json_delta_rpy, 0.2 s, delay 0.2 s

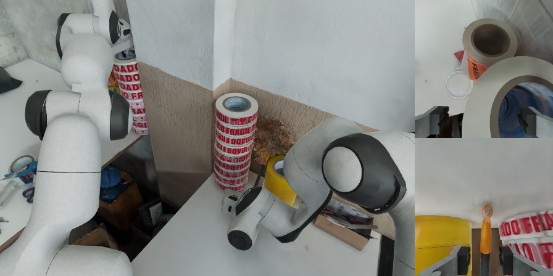R 502 -13 57, 90 -5 -44, 9 99 7, 32. L 763 618 402, 28 17 -94, 81 -56 14, 76. Camera -126 -6 873, 73 19 -66, 26 -97 0

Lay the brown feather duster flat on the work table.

{"right": {"position": {"x": 0.2, "y": -0.1, "z": 0.3}, "rotation": {"roll": 0.1, "pitch": 0.0, "yaw": 0.2}, "grip": 0.43}, "left": {"position": {"x": -15.2, "y": 7.2, "z": 20.9}, "grip": 1.00}}
